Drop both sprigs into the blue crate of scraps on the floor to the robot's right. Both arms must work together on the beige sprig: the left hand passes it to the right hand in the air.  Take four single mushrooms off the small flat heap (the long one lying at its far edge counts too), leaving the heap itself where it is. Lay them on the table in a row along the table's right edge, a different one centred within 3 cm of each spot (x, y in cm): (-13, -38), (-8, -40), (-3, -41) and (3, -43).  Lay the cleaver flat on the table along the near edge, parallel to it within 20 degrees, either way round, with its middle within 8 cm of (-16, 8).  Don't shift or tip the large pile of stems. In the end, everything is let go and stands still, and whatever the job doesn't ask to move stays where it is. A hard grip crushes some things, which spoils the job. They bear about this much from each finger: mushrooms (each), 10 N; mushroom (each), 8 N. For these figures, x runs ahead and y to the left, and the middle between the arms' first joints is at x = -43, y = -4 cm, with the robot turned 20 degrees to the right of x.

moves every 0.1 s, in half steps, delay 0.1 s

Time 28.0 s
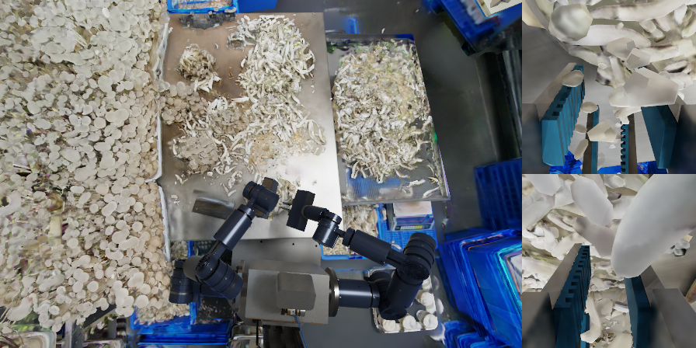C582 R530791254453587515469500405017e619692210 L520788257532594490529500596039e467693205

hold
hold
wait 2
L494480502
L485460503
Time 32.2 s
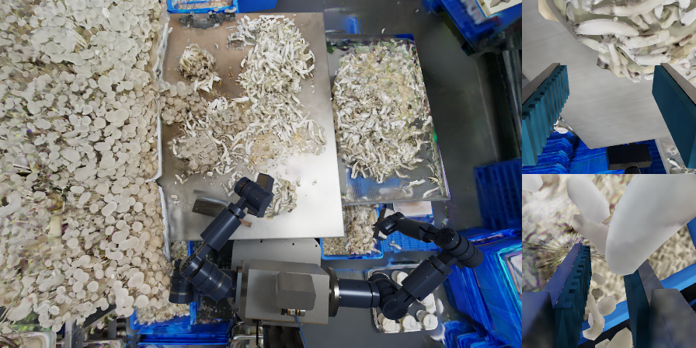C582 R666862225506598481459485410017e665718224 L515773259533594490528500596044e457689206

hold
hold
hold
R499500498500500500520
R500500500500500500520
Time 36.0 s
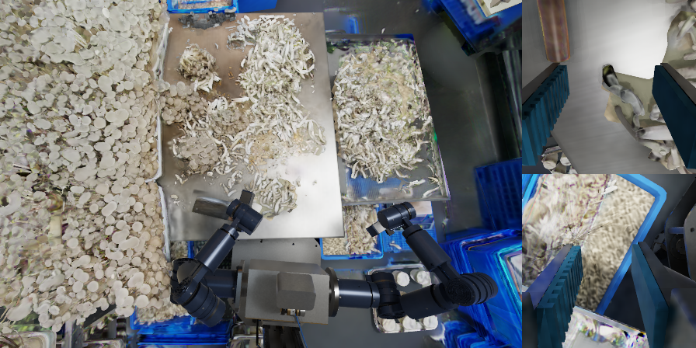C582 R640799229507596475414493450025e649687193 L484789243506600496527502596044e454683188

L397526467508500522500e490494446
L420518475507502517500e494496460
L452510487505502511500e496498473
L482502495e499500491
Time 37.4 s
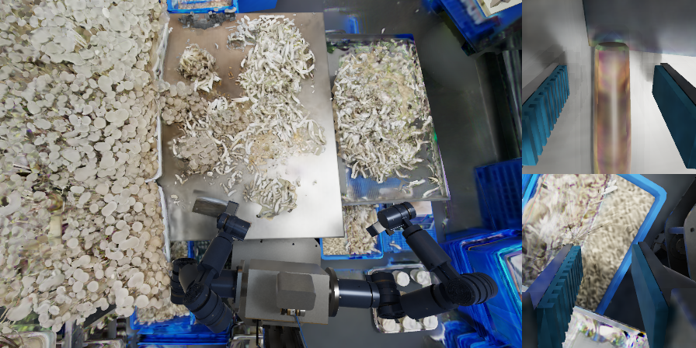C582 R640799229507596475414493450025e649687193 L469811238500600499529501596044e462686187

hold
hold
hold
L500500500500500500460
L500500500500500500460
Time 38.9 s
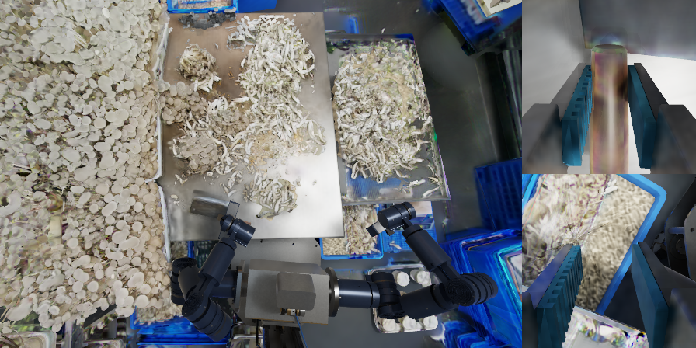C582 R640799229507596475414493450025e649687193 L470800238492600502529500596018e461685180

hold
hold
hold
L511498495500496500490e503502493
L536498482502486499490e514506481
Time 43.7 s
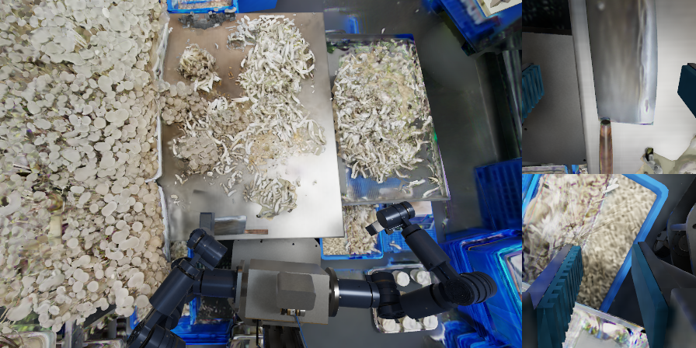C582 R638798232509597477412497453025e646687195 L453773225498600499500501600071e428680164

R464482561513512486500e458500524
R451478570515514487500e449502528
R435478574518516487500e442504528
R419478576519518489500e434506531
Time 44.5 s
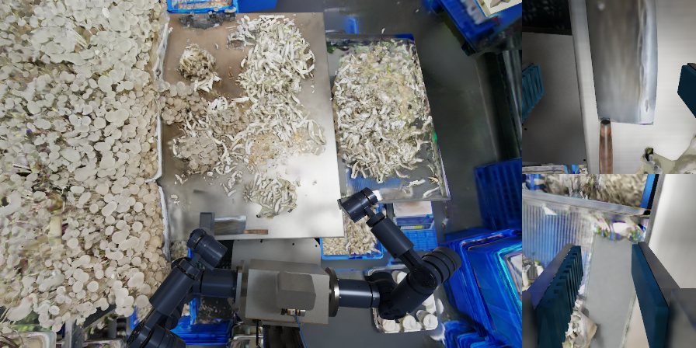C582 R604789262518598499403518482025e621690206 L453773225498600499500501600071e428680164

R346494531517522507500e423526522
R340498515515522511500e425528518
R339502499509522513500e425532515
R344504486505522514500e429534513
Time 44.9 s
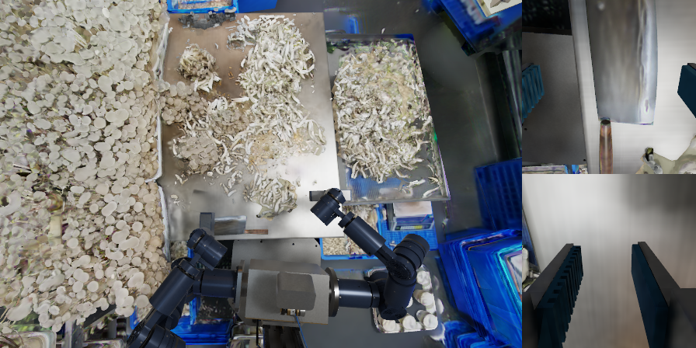C582 R575788266513599507401513500025e608695210 L453773225498600499500501600071e428680164

R353506473503524515500e434532507
R363506463501522516500e441530502
R377506459497520517500e447528500
R393506457495518513500e453528499
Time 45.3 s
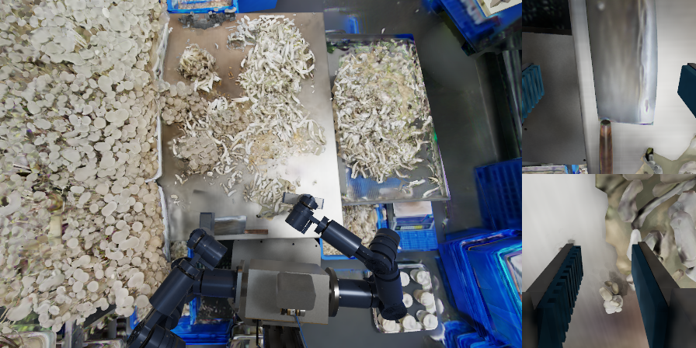C582 R541789260501600508402500520025e593702211 L453773225498600499500501600071e428680164

R411504459494518512500e460526498
R429504464494514509500e469520497
R450502474495510506500e478514496
R471502483498504504500e488508496
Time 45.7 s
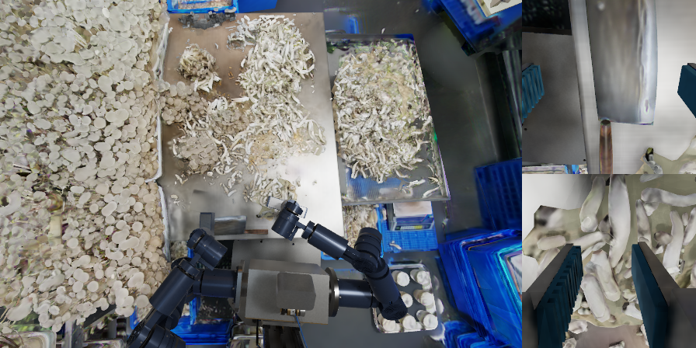C582 R526790253495600504405494531025e586706211 L453773225498600499500501600071e428680164

R491502494e497500499
hold
hold
hold
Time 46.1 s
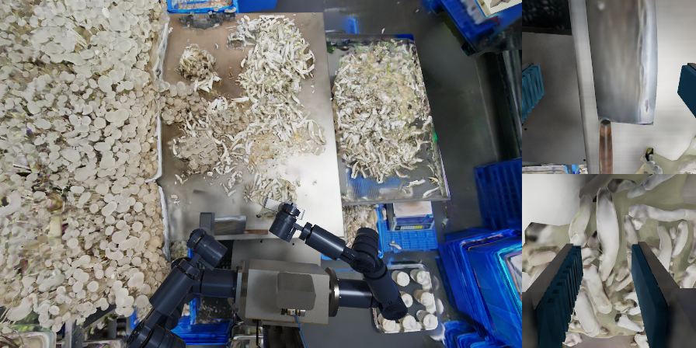C582 R525790252494600503405494531025e585707212 L453773225498600499500501600071e428680164

hold
R498534508500502500500e499514516
R495602521500504500500e498540540
R493616515e497546546
R498560504e500524524
R500512500
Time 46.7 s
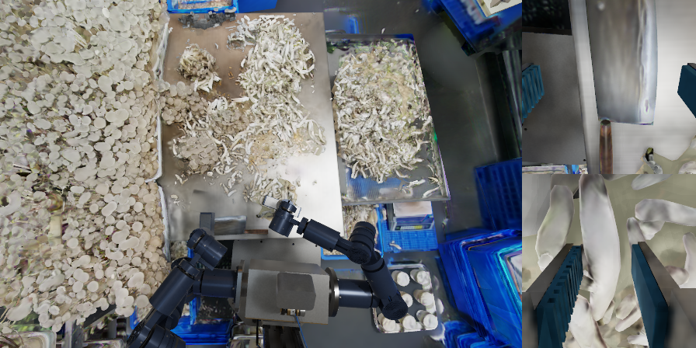C582 R524807254494600503406494533025e585712217 L453773225498600499500501600071e428680164

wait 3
R500502500
hold
R500502500
R500504500
R500504500
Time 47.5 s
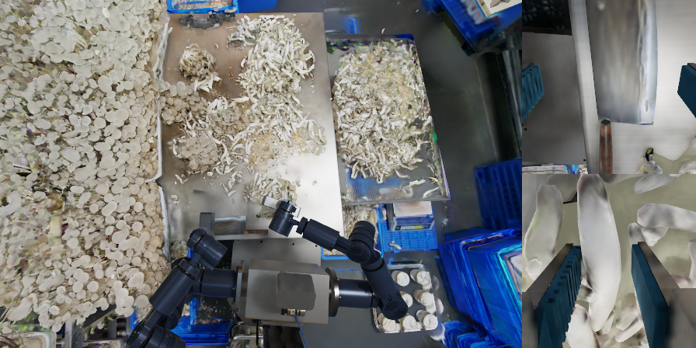C582 R524808254494600503406493533025e585713218 L453773225498600499500501600071e428680164

R500504500
R500504500
R500504500
R500504500
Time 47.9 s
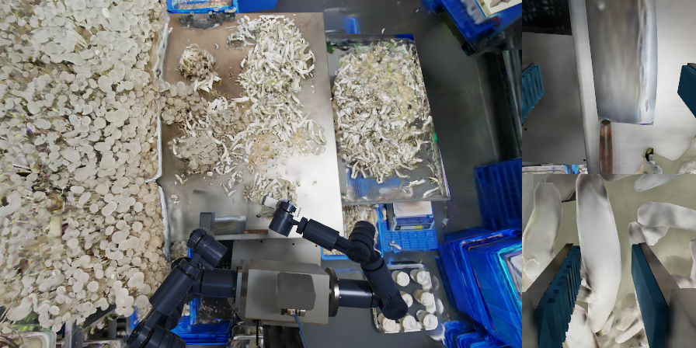C582 R524808255494600503406493533025e585713218 L453773225498600499500501600071e428680164

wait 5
R500498500
R500496500
R500498500500500500489
R500500500500500500489
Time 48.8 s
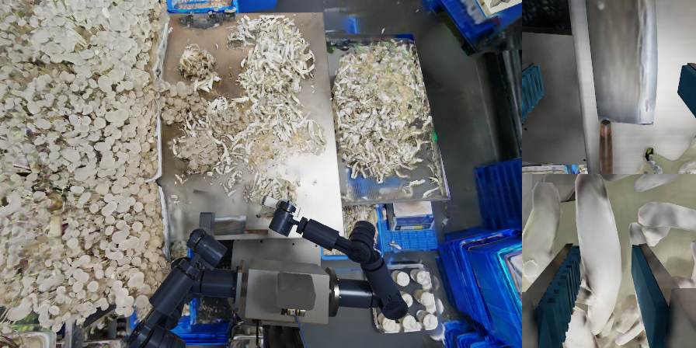C582 R524808254494600503406494533019e585713218 L453773225498600499500501600071e428680164

R500500500500500500495
hold
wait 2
R500484500
R500468500
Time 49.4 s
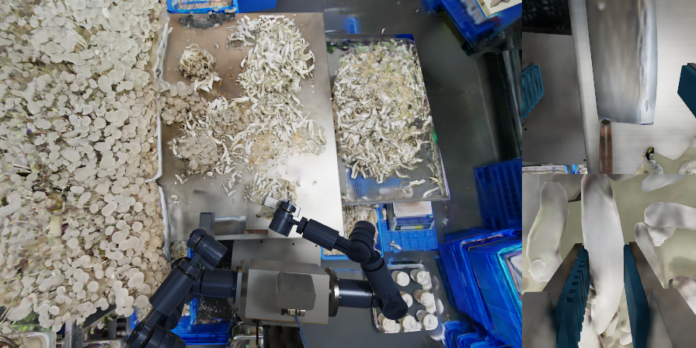C582 R524807254494600503406493533016e585713217 L453773225498600499500501600071e428680164

R500448500
R500436500
R500460500
R500490500
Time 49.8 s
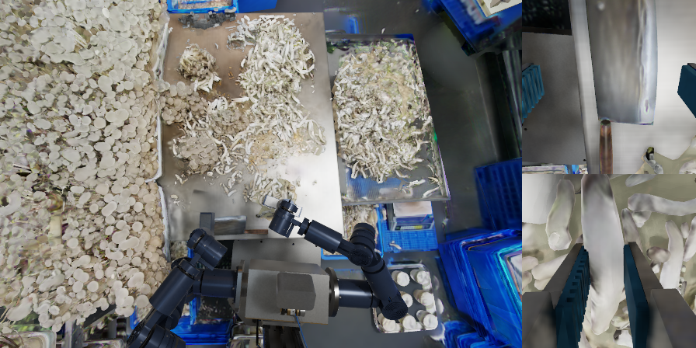C582 R524797255494600504406493534016e586711216 L453773225498600499500501600071e428680164

hold
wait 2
R519498531501508502500e512500511
R573500610505532507500e544502535
R651506690507560510500e583506560
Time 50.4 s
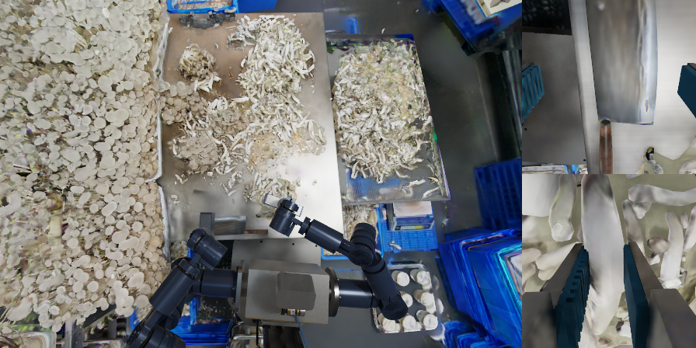C582 R530797264493600505409491541016e591711219 L453773225498600499500501600071e428680164

R725518727507576510500e609516573
R765532708507578507500e618524569
R757538658507568503500e607526553
R678530589504544499500e570520532
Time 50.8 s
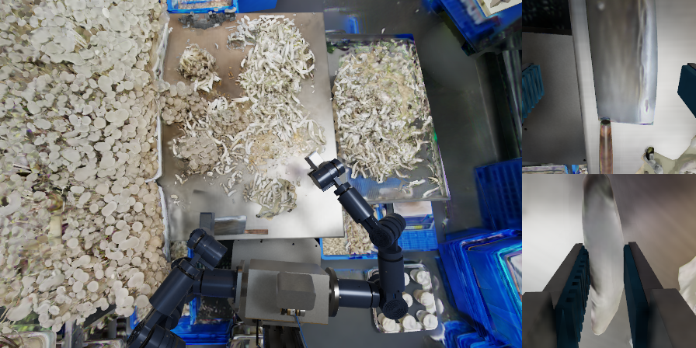C582 R581802306494599515444484581016e609714230 L453773225498600499500501600071e428680164

R573514532502518499500e530508511
R513502505
hold
hold
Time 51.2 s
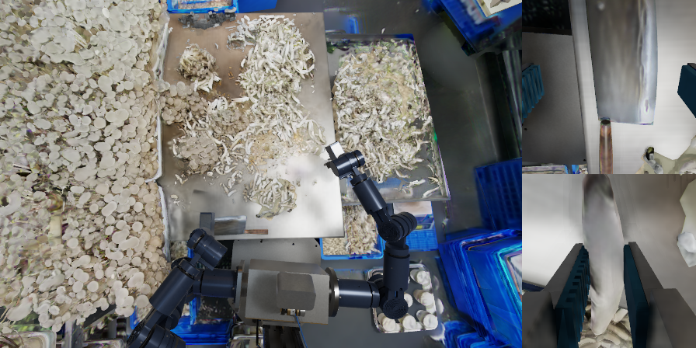C582 R590804310496599516450484585016e615716233 L453773225498600499500501600071e428680164

hold
R500512500
R499526498
R499518498
R500514500
R502516499
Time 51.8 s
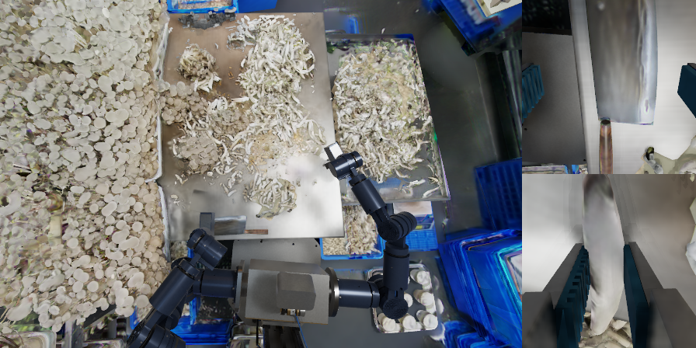C582 R589808310496599517450484585016e615717234 L453773225498600499500501600071e428680164

R502514499
R501508502
R500504500500500500508
R500502500500500500508
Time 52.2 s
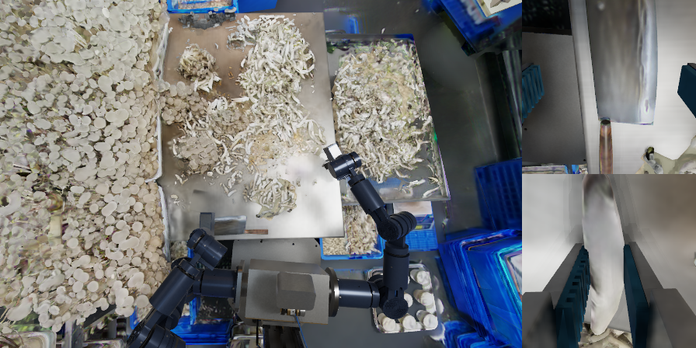C582 R589810310496599517450484585021e615717234 L453773225498600499500501600071e428680164

hold
hold
hold
hold
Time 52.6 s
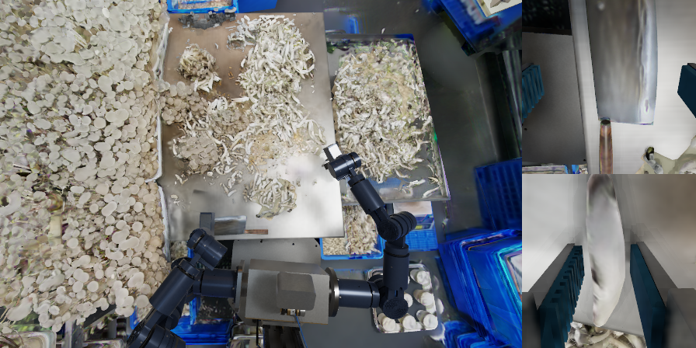C582 R589810310496599516450484585024e616717234 L453773225498600499500501600071e428680164

R501484497
R501468494
R503450491
R505436489
R502460496
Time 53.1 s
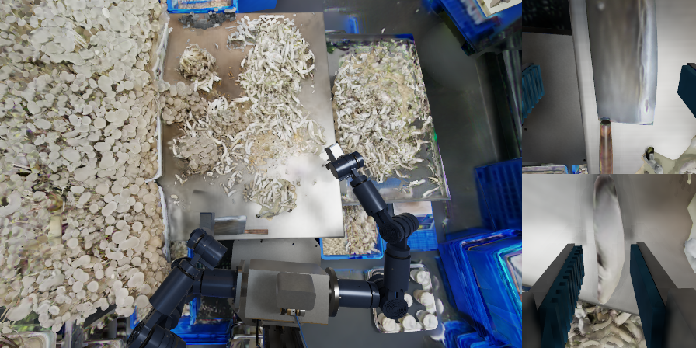C582 R590801308496599516450484585024e616714232 L453773225498600499500501600071e428680164

R500490500
hold
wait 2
R463490482498494501500e487494495
R369470430494482502500e447482476
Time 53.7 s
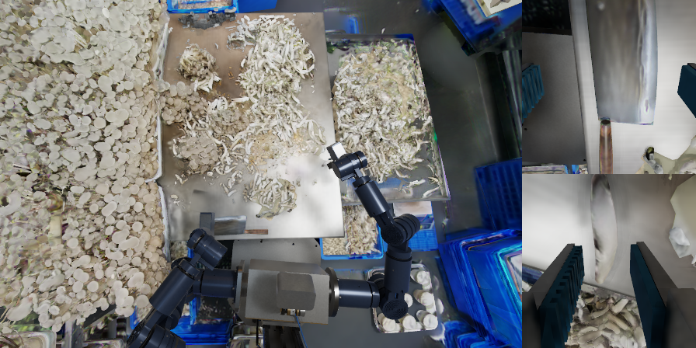C582 R588799307495599516449484585024e612711229 L453773225498600499500501600071e428680164

R276456358488470501500e403474451
R243460293485462496500e375474428
R352480364491476494500e424486453
R383492355492474491500e429494450
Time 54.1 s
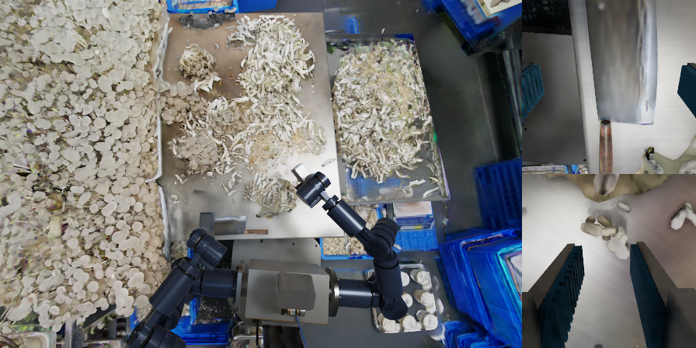C582 R545791275494600506432491573024e595708219 L453773225498600499500501600071e428680164

R376498316488472486500e418496435
R409504347489476488500e434500446
R470504438497490495500e474500477
R495502489
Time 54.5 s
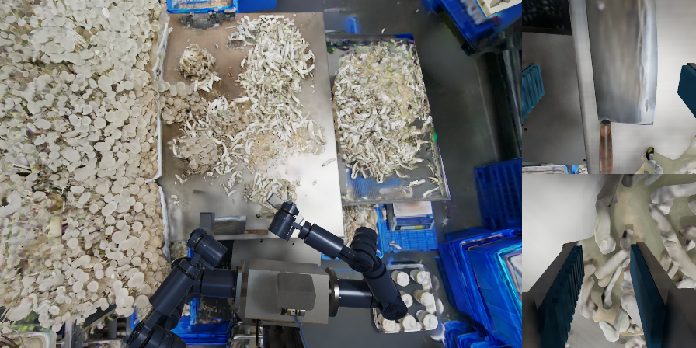C582 R528791248500600500422501563024e584707211 L453773225498600499500501600071e428680164

hold
hold
hold
R501520502e500506507
R501570504502498499500e504518524
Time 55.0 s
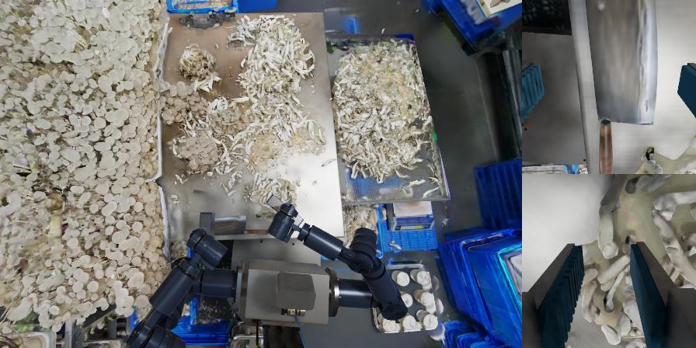C582 R528793249500600500422500563024e584708212 L453773225498600499500501600071e428680164

R503604501500494500500e509528538
R503586493498494501500e507524532
R502538496e503512515
R500508500
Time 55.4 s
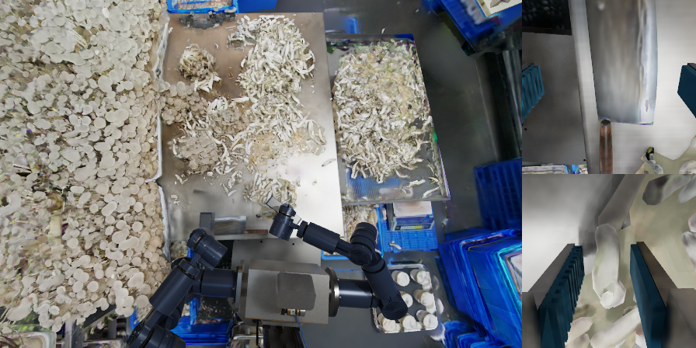C582 R528808248500600500421500561024e586711216 L453773225498600499500501600071e428680164

hold
hold
hold
R500500500500500500486
R500500500500500500486
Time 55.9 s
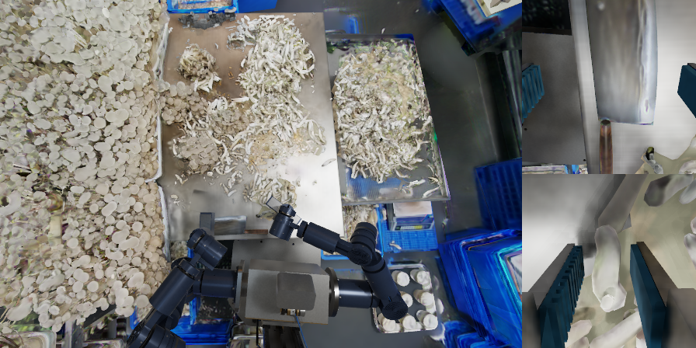C582 R528808248500600500421500561020e586711216 L453773225498600499500501600071e428680164

R500500500500500500495
hold
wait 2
R500484500
R500468500
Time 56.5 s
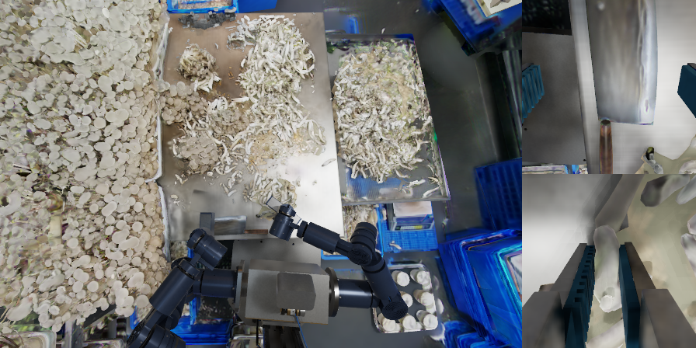C582 R528808248500600500421500561012e586711216 L453773225498600499500501600071e428680164

R500450500
R500436500
R500460500
R500490500e492496488
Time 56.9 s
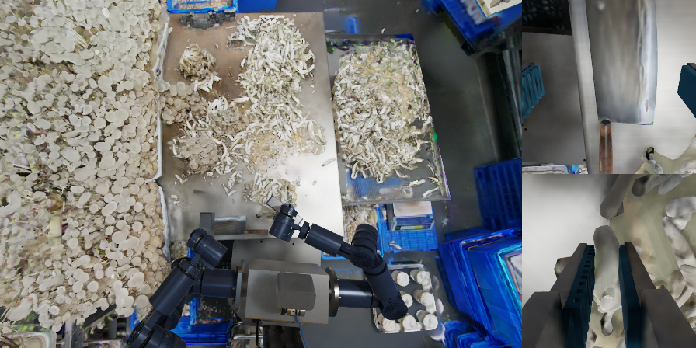C582 R528797249500600501421500561012e586709214 L453773225498600499500501600071e428680164

Re492500491
hold
hold
hold
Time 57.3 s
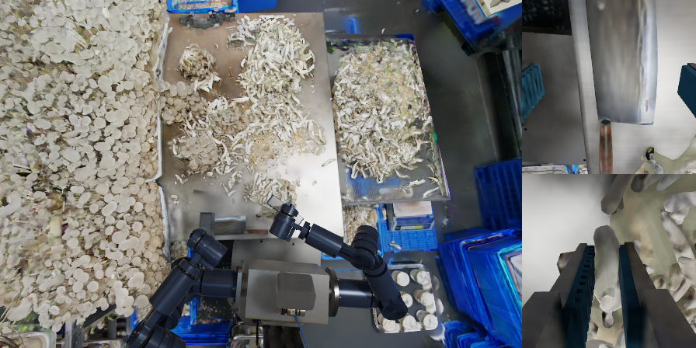C582 R529797249500600500421500561012e588708215 L453773225498600499500501600071e428680164

R519498528500506500500e508502509
R571498596501522502500e538506537
R644504666501542504500e576512564
R711520692499554503500e603520579
R745536676498556501500e613530575
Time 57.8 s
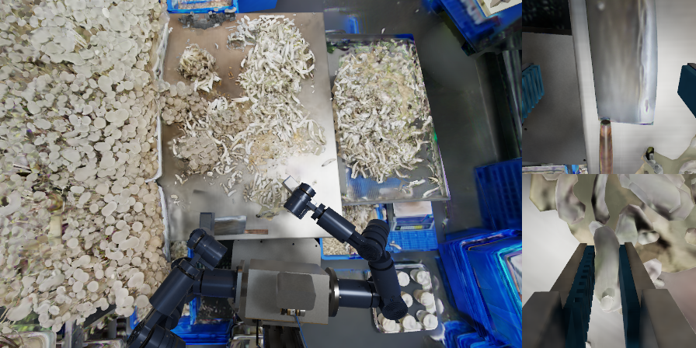C582 R550798273499600501435498576012e596710221 L453773225498600499500501600071e428680164

R731544627499548498500e600532557
R660534570498532497500e567522534
R565514523499512498500e526512513
R512504504
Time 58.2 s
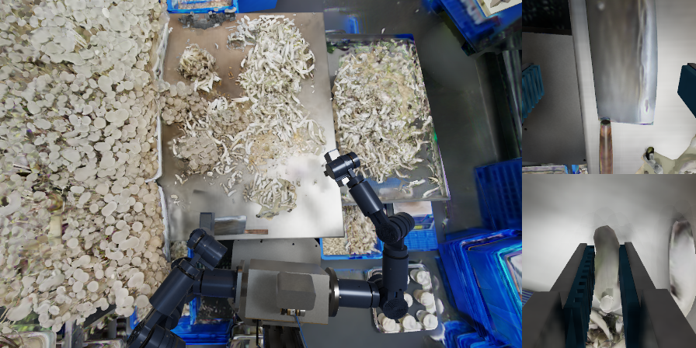C582 R590805295500600500460500592012e613715232 L453773225498600499500501600071e428680164

hold
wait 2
R498512501
R498524501
R500516500
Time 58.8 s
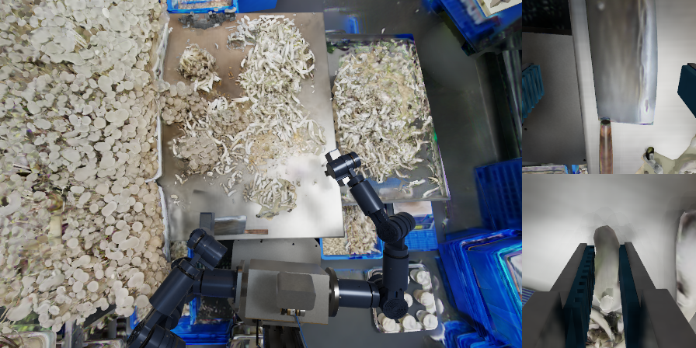C582 R590807296500600500459500591012e614716233 L453773225498600499500501600071e428680164

R499512498
R499516498
R500514500
R500508500
